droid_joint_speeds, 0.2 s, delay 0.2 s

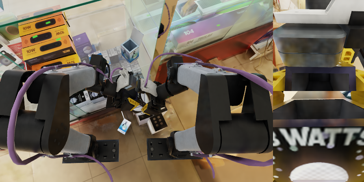R joints 0 91 37 -45 -43 -87, 189 -50 512, -11 69 -72, 98 -6 -20, 71. L joints -7 94 38 -35 66 77, 200 -19 555, -13 -90 -41, -97 4 22, 71. Camera 8 -5 1116, 35 -2 -94, -3 -100 1

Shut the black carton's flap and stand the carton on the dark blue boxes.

[0.00, 0.00, 0.00, 0.00, 0.00, 0.00, 0.27, 0.00, 0.01, -0.01, 0.03, 0.00, 0.01, 0.00]
